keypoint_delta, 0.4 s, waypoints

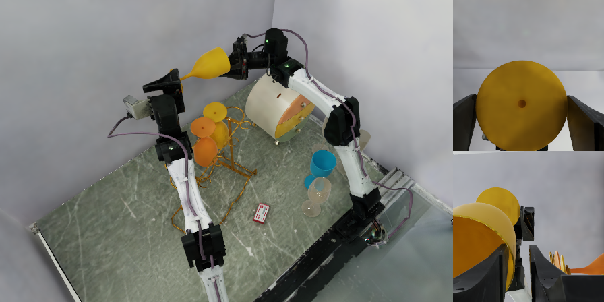R -21 759 836, -100 0 -9, 1 100 -3, 16. L -154 715 732, -21 3 98, -2 -100 3, 75. Camera 1153, 0 82 57, 100 0 0

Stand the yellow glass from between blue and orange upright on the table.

R501498497500514503499481504 L500501498501513499499483501
